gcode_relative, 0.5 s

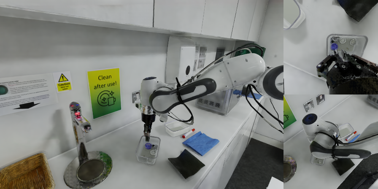R 645 228 73, 0 1 -100, -65 76 1, 22. Camera 165 658 555, 74 -59 -33, -62 -78 1

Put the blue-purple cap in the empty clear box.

G91 G1 X-0.4 Y-1.6 Z-29.2 A0.0 B0.0 C0.0 S22.4
